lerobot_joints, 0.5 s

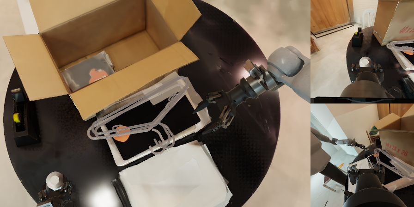R joints 15 11 -69 84 67 -8 -74, 407 -246 220, -1 87 -49, 90 -20 -38, 88. L joints 52 -36 9 -107 -68 29 -32, 502 237 50, 71 -12 -70, -15 -99 2, 58. Camera 142 51 1294, 33 -18 -93, -47 -88 0
{"right_j1.pos": 14.8, "right_j2.pos": 11.0, "right_j3.pos": -69.1, "right_j4.pos": 84.0, "right_j5.pos": 66.7, "right_j6.pos": -8.4, "right_j7.pos": -73.6, "right_grip.pos": 99, "left_j1.pos": 51.7, "left_j2.pos": -35.8, "left_j3.pos": 9.2, "left_j4.pos": -107.0, "left_j5.pos": -67.5, "left_j6.pos": 28.8, "left_j7.pos": -31.7, "left_grip.pos": 64}

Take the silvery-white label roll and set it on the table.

{"right_j1.pos": 15.6, "right_j2.pos": 11.0, "right_j3.pos": -68.8, "right_j4.pos": 84.2, "right_j5.pos": 64.6, "right_j6.pos": -8.1, "right_j7.pos": -73.6, "right_grip.pos": 100, "left_j1.pos": 48.7, "left_j2.pos": -35.4, "left_j3.pos": 13.8, "left_j4.pos": -104.9, "left_j5.pos": -68.9, "left_j6.pos": 26.7, "left_j7.pos": -32.9, "left_grip.pos": 19}
